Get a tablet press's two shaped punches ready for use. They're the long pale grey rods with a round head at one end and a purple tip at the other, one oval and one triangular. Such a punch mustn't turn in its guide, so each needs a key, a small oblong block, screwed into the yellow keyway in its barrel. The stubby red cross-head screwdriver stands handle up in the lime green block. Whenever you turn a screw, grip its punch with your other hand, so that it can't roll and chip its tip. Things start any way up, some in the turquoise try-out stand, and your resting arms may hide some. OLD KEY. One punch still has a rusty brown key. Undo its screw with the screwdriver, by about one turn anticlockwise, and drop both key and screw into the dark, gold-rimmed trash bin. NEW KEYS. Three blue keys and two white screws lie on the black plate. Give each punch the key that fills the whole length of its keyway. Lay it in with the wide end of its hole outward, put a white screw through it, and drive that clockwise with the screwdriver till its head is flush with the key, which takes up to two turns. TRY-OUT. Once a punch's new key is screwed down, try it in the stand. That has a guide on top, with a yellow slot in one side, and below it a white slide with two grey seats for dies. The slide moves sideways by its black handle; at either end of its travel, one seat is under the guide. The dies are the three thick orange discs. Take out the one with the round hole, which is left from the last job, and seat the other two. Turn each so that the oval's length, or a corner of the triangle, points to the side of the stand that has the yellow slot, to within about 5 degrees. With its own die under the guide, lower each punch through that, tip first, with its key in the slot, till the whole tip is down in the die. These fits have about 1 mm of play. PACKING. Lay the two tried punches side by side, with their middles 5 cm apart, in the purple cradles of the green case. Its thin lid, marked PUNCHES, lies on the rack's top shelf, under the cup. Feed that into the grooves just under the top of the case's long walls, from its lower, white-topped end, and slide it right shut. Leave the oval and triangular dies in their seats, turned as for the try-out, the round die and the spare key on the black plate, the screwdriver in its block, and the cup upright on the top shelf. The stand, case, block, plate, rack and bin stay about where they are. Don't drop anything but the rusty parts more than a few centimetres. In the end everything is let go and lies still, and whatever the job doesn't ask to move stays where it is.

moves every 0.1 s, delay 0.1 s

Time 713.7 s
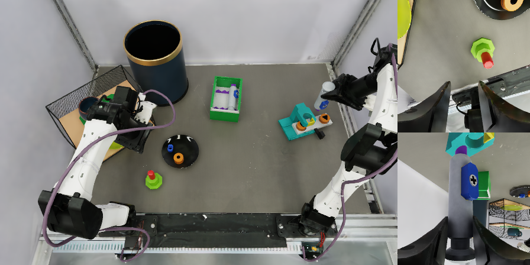C561 R600682383470592526453510412032 L442696344511596524590501456039

R491516498496503510490
R491514499498502509490
R491513499499501508490
R491510498499501508490
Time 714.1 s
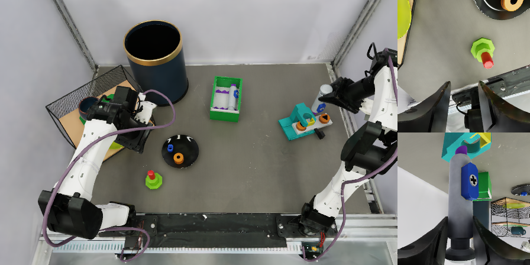C561 R600687383468592524451506413032 L442696344511596524590501456039

R491505498499501507490
R490501497500501507490
R490500496500500507490
R490501495499500507490
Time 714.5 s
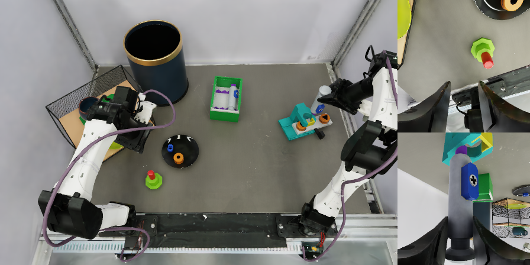C561 R600688384468591525450506413032 L442696344511596524590501456039

R489500495499500507490
R491499495499500506490
R493497496500500504490
R496496497
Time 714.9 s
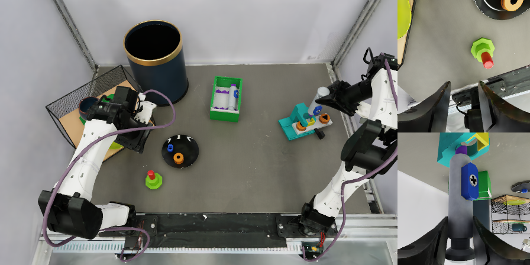C561 R598689383463590524450502413032 L442696344511596524590501456039

R497496497
R499496498
R500498498
hold
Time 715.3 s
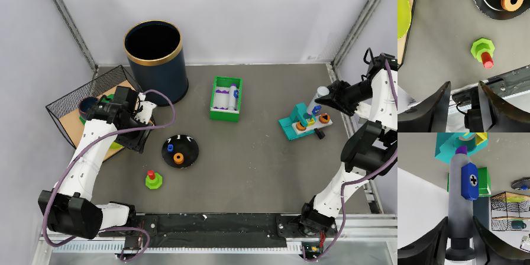C561 R598687383462589525450503413032 L442696344511596524590501456039

hold
hold
R499502499
R498503498
R498503499
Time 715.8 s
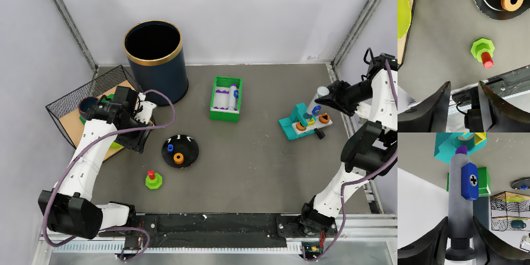C561 R598687382462589524450502413032 L442696344511596524590501456039

R498503499
hold
hold
R501501502
